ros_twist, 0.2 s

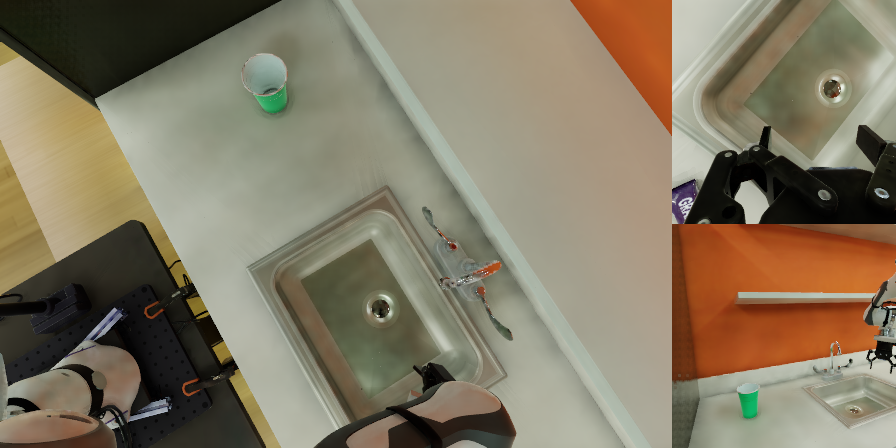R 525 -307 203, -11 32 -94, 74 65 14, 87. Camera 510 -63 965, 7 12 -99, 86 -51 0

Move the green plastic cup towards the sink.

twist: {linear: {x: 0.006, y: 0.098, z: 0.004}, angular: {x: 0.16, y: 0.07, z: -0.13}}
gripper: {position: 0.088}
